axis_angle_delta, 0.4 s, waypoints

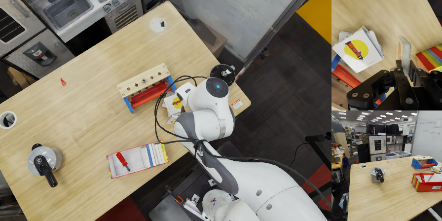R 424 -123 156, 6 25 -97, -66 74 15, 13. Camera 368 15 1044, 14 -12 -98, -66 -75 0

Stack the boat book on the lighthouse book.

position: 3.3 -3.3 0.4; rotation: 0.55 0.24 -0.80 29.8; gripper: 0.0
